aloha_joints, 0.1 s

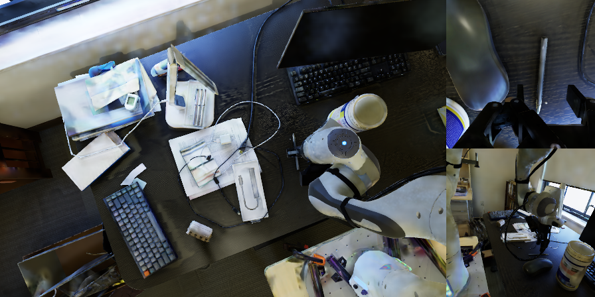R joints -7 17 12 -144 -13 162 34, 457 58 70, 1 -1 -100, 27 96 -1, 57. Camera 498 333 1048, 8 -3 -100, -39 -92 0
[-0.114, 0.300, 0.205, -2.521, -0.224, 2.826, 0.596, 0.65]

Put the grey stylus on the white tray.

[-0.101, 0.397, 0.180, -2.466, -0.246, 2.862, 0.614, 0.23]
